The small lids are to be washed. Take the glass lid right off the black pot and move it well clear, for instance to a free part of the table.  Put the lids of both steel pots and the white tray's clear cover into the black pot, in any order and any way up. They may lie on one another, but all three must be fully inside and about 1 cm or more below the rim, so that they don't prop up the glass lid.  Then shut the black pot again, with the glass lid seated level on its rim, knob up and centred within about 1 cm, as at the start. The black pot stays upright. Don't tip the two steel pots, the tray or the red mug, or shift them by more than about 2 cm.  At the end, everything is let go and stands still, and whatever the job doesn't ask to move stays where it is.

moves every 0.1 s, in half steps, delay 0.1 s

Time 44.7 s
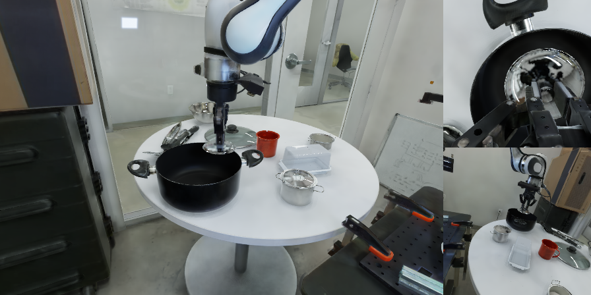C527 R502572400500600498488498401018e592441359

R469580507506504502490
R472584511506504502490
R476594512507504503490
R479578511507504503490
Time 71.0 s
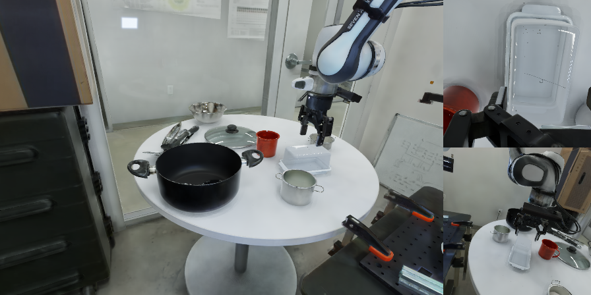C527 R577584430499600501525501403082e617435360

hold
hold
R503510493512504502500
R506520485524506505500
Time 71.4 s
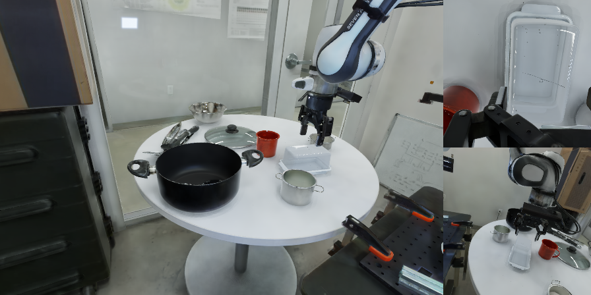C527 R576584430499600501525501403082e617435360

R510530480532508506500
R509536476536510505500
R502534477526508504500
R496532483516506504500
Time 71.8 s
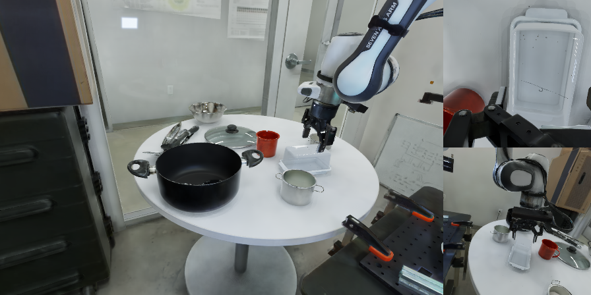C527 R578588429496599516523517404082e616436360

R491530495506506502500
R492528505
R493522525
R489518541
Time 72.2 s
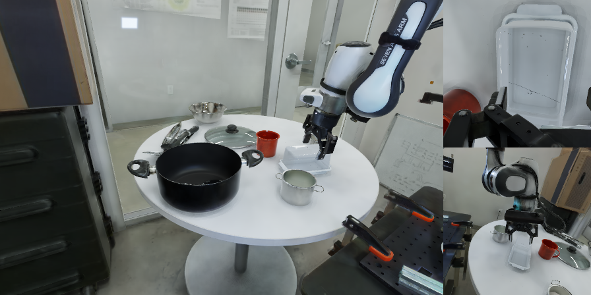C527 R578592427494598520521520404082e612437362

R488512549
R488512547
R493514534491502495500
R498516521481502493500
